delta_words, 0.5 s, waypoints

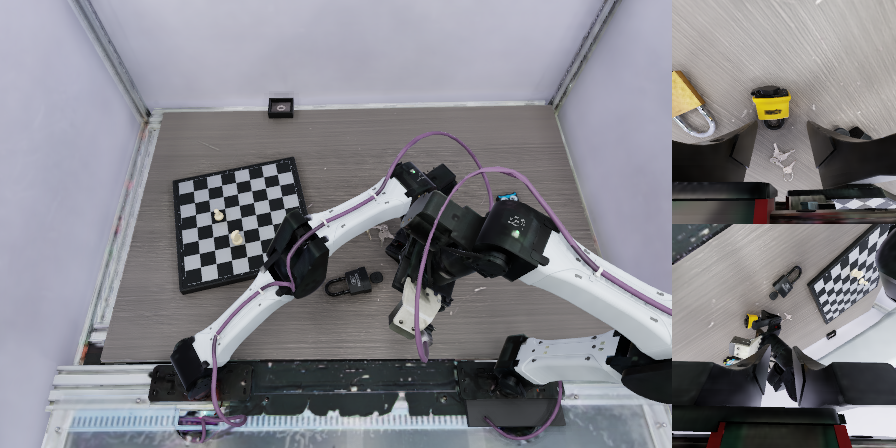R 110 697 320, -38 92 14, -85 -40 34, 34. L 154 916 440, 30 91 -27, -70 2 -72, 72. Camera 953, -2 87 49, 100 3 0

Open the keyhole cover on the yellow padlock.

R right 0 tipaway 0 open 1 L right 17 down 4 near 5 tipaway 2 ccw 2 tipright 3 close 1
